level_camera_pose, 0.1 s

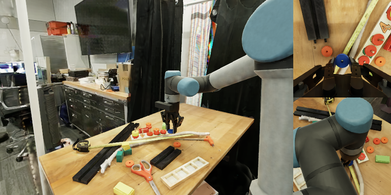R 123 367 736, 0 100 1, -69 -1 72, 33. Camera 437, 0 25 97, 100 2 0
R531592434500600501431499572033

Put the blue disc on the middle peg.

R508592444500600500437500578000
